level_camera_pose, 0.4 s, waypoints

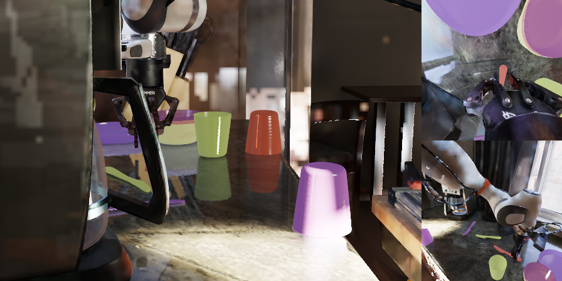R -134 246 1267, -1 100 -1, 99 1 14, 38. Camera 271, 0 19 98, 100 0 0
R466561567499600499599501514038

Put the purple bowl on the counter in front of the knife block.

R474540573490600501598510485028
